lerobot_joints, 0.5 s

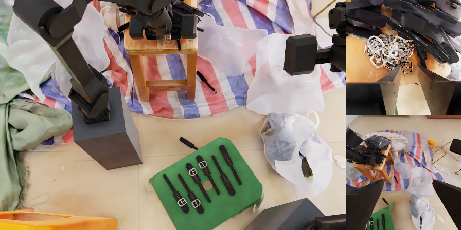R joints -35 70 74 -45 -1 -1, 277 -91 282, 59 48 -65, 63 -78 0, 86. L joints 38 89 43 -25 -4 -36, 304 271 16, 33 1 -94, 43 -89 14, 27. Camera -145 -42 742, 31 21 -93, 53 -85 -2
{"right_j1.pos": -35.2, "right_j2.pos": 70.1, "right_j3.pos": 74.5, "right_j4.pos": -44.6, "right_j5.pos": -0.6, "right_j6.pos": -0.7, "right_grip.pos": 100, "left_j1.pos": 38.3, "left_j2.pos": 89.1, "left_j3.pos": 43.4, "left_j4.pos": -25.4, "left_j5.pos": -3.7, "left_j6.pos": -35.5, "left_grip.pos": 32}

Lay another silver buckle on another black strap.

{"right_j1.pos": -35.2, "right_j2.pos": 70.1, "right_j3.pos": 74.5, "right_j4.pos": -44.6, "right_j5.pos": -0.6, "right_j6.pos": -0.7, "right_grip.pos": 100, "left_j1.pos": 38.5, "left_j2.pos": 89.4, "left_j3.pos": 43.4, "left_j4.pos": -25.6, "left_j5.pos": -3.9, "left_j6.pos": -35.6, "left_grip.pos": 18}
